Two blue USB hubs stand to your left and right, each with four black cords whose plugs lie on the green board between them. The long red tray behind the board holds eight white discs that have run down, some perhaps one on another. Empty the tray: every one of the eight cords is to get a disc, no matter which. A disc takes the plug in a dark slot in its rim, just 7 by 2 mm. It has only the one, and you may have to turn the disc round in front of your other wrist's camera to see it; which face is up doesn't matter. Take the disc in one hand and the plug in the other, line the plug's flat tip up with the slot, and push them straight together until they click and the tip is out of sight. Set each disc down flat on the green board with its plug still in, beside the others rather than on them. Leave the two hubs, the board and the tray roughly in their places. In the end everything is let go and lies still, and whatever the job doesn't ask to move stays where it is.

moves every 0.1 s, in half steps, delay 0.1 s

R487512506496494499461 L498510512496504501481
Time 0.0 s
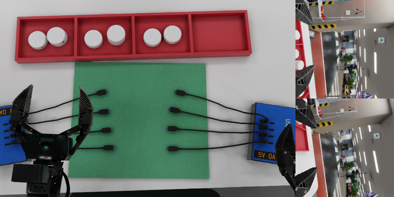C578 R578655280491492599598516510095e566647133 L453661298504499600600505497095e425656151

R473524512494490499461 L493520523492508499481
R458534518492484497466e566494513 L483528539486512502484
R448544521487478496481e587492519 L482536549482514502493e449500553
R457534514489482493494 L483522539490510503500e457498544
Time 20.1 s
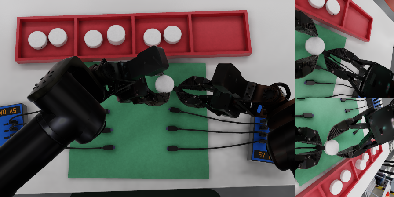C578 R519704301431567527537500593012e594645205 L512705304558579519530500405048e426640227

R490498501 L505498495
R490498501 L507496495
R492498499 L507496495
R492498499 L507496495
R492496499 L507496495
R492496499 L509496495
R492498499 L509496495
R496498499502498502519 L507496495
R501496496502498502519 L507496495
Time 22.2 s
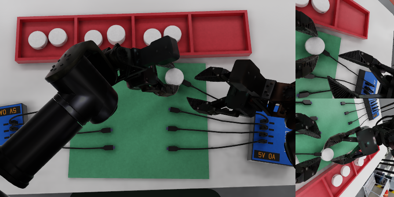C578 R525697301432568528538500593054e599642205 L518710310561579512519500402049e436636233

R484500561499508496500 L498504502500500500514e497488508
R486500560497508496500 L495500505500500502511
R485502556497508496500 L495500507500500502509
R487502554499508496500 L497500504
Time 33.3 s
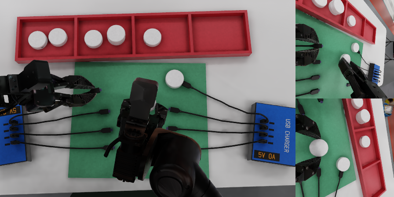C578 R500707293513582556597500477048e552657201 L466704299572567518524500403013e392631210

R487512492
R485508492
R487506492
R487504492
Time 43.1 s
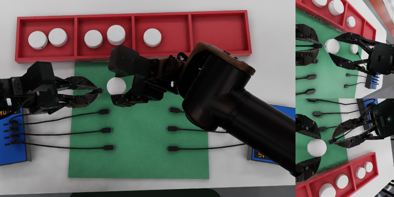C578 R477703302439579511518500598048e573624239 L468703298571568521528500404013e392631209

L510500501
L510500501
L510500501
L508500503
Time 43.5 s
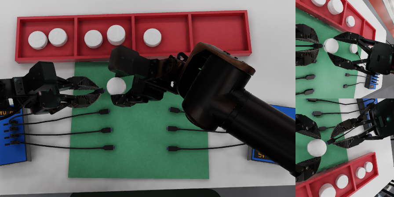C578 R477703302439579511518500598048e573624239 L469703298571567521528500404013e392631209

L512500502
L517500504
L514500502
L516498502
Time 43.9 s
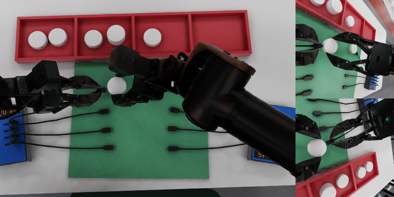C578 R478703302440579511519500598048e574624239 L470703299571568521529500404013e393632210

L521498503
R498498498 L523498503
R496498497 L518498502
R496498497 L510498501
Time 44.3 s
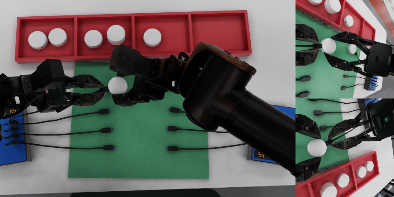C578 R478703303440579512519500598048e574624239 L472703299570568521529500404013e394632210

R496498497 L510498501
R496498497 L510498501
R496498497 L510498499
R494498497 L510498499
R494498497 L510498499
R496498497 L510498499
R496498497 L506498499502502498519
R496498497 L502498498502502498519
R496498497 L497498496500502498516
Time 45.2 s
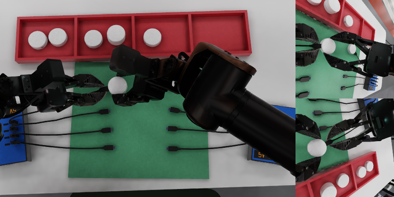C578 R477703302439579511518500598048e574624239 L472703300571567521528500404019e394632211

R508504503 L489502493498502500507
R509504505 L488494498
R506504503 L488484498
R498504512 L481470494
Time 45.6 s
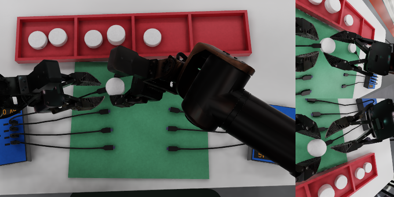C578 R477703302439578511518501598048e573624239 L471702298571567520527499404030e393631210

R490506519 L471462494
R474508534502498500490 L471470494
R468510545 L477480493
R471516540500498500490 L489492493
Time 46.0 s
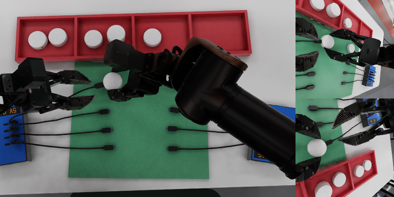C578 R474704307439578511517500598048e567624241 L465696297571567520528500404030e389628208

R480520533 L496498499
R492526519500498498490
R497528508
R501522504
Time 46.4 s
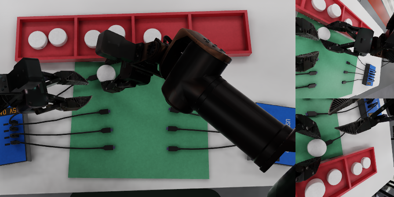C578 R470708312439578510516500599048e556624242 L464696297571567520528500404030e388627207

R502516498
R500506498500500500514
R500502498500500500511
R500500500500500500509
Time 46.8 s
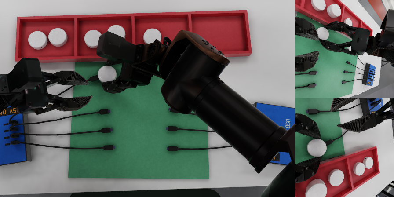C578 R470711312439579510516500599055e554624242 L464696297571567520527500404030e388627207

hold
hold
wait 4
R502488500
R504476499
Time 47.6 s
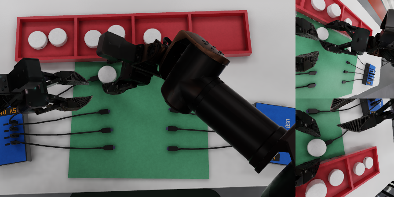C578 R470711312439579510516500599058e555624242 L464696297571567520527500404030e388627207

R518460498 L504502512500498502530
R531452494501500504500 L509502525500496502530
R549466486503500504474 L516500544500496502523
R555486477503500504474 L516502556501494504509
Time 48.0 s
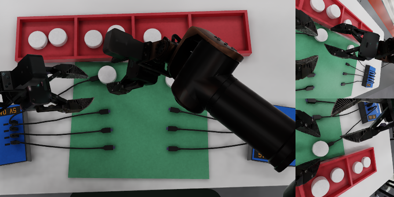C578 R475704311438578510516500599055e564623242 L466696300571568521529500404055e390628210

R554500467501500504480 L518502560499492504500
R554504467501502504492 L518502560499492504500
R552502469501500504500 L518502556499494504500
R552504469501500504500 L515502552499494504500
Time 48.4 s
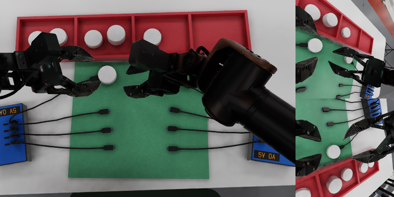C578 R487703305437577511517499599033e580624237 L470697311568570523533499406060e398630218

R549502471501500506500 L513502551501492506500
R547502472 L513500551501492506500
R545502476501502504500 L512500547499494504500
R541502476 L512500545499494504500
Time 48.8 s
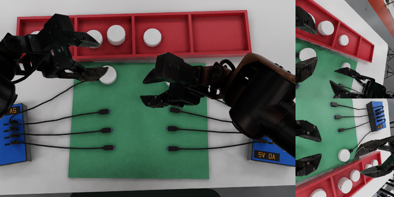C578 R497704300434575512517499599033e591624232 L473698321564572526537500407060e406630225

R541504476501502504500 L510502543499492504500
R538502479501500506500 L511502541499492504500
R536502481 L509502537499492504500
R536502479499502504500 L507500535499494506500
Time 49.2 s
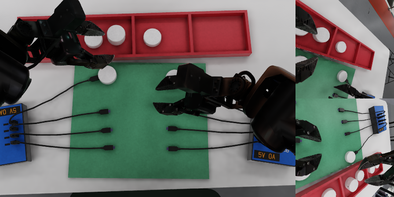C578 R505705296432573513518499598033e599624226 L476699329561574528542499409060e413629231

R530500480 L506500533499494506500
R532504484501502504500 L506498531499492504500
R526500486 L506500527499492504500
R526502486501500504500 L503500526499494504500
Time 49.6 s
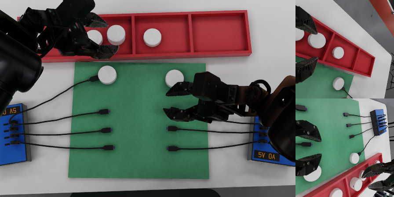C578 R513705292431571514519500598033e605623221 L478699335557577530547500412060e421626236

R513498490 L502498518
R513502492 L500498514499496504500
R513500492501502504500 L500500514499494504500
R513500492e510506483 L504498514
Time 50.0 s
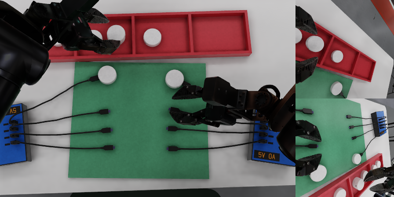C578 R515705290429569514519500598033e607623219 L478700338555578530549499413060e425625238

R513502492 L499498510
R511498492501500504500 L497498510500496502500
R511500494 L499498508
R511502494 L501498504
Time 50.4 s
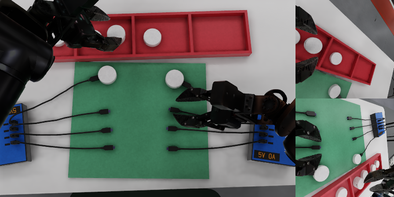C578 R517705289428567515520500598033e609623216 L479700339554579531551499414060e427624240

R507500495 L499498504
R504500497 L499498504
L498496502
L498496502
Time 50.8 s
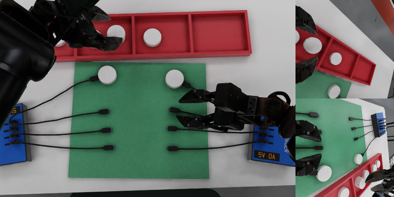C578 R519705288428567515520500598033e610623215 L479700340553579531551499414060e427624240

L496498503
L496500503
hold
hold
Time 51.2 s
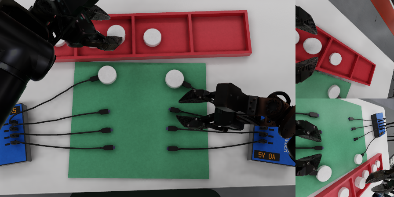C578 R519705288428567515520500598033e610623215 L479700340553579532551500414060e427624240

hold
R498506500 L500508500
R496514501500502502500 L500514498
R494526501 L501526496
R496534501 L503536496
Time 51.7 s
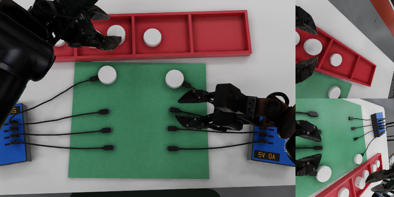C578 R518708289427567515520500598033e609624215 L479701340553578532551501414060e428624240

R496528501 L503534494
R500520500 L501526494
R500510500500500500472 L501516496498500502473
R500504500500500500472 L501510496498500502473
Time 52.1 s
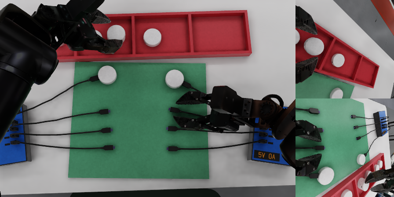C578 R518712289427566515521500598026e607626215 L479706340553579532551500414055e431625240

R500502500500500500480 L504504497500500500479
R500502500500500498494 L502502498500500500486
R500502498500500498494 L502502498500500500486
R500502498500500500494 L500502498498500500486
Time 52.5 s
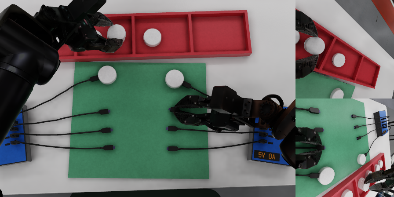C578 R518712289427567515520500598012e607626215 L479706340552579532551501414049e431625240

R500494500 L501492496
R502488500 L503478496
R506478499 L515474478
R508468503 L523480461
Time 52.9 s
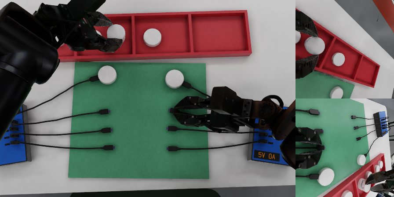C578 R518711288427567515520501598012e608626215 L479704339552580531552500414049e428625239

R510468503 L535492443
R510470503 L538498436
R510476501 L539500432
R508480501 L536500435
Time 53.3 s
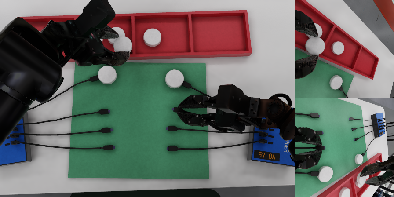C578 R520705288427567515520500598012e610623214 L485703326552580532552500415049e420631232

R504488501 L534500439
R502494502 L533502441
R500496502 L531502445500502498490
R500496502 L529500448
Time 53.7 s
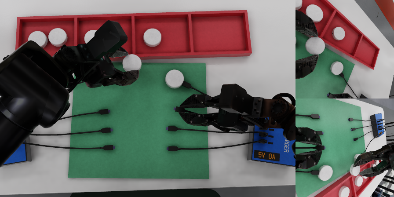C578 R521704288427567515520500598012e611622214 L492703315552579531551500414049e416636226

L528500450
L528500450
L524500454
L523500457
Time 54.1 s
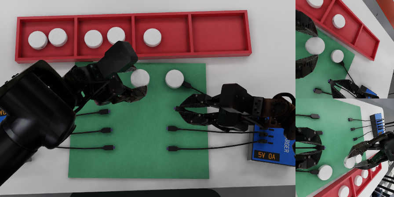C578 R521704288427567515520500598012e611622214 L496703306552579531551500414049e415639222

L521500459
L521500461500502498490
L519502463
L516502466
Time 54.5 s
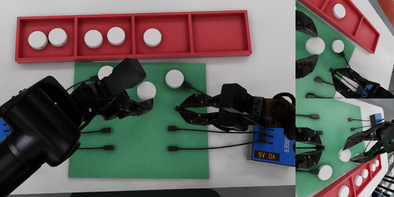C578 R521704288427567515520500598012e611622214 L500704299553579531551500414049e415642219

L518500469
L517500476
L514498486
L515498490
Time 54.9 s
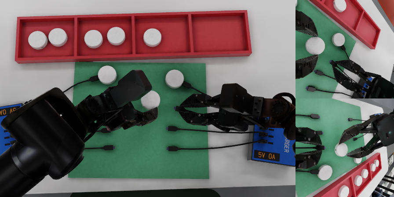C578 R521704288427567515520500598012e611622214 L503704293553579531551500414049e415645216

L517498494
L519498493
L518500496
L518500496
